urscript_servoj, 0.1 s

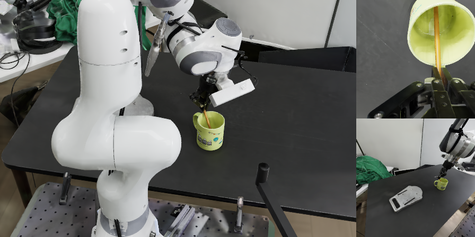R joints 11 11 -26 -144 47 156 -100, 465 -121 120, 19 17 -97, -67 74 0, 7. Camera -598 -236 1045, 72 13 -68, 18 -98 0
servoj([0.1973, 0.1936, -0.4531, -2.5142, 0.8279, 2.7257, -1.7433])
rq_move(234)

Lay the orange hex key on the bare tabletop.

servoj([0.2327, 0.1583, -0.4783, -2.5138, 0.6855, 2.7052, -1.5973])
rq_move(255)
